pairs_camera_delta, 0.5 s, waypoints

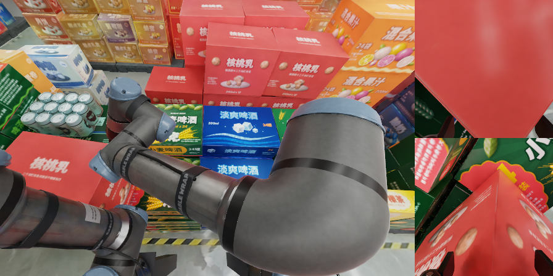R -351 59 626, -45 61 65, 59 75 -30, 88. L -708 188 525, 34 34 88, 60 64 -48, 87. Camera 1671, 2 -56 -83

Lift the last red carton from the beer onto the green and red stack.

R: position x=+0 y=+0 z=+1 rotation rx=+0.1 ry=-0.2 rz=-0.4 grip=-9 | L: position x=+0 y=-2 z=+0 rotation rx=+0.1 ry=-0.4 rz=-0.4 grip=-9
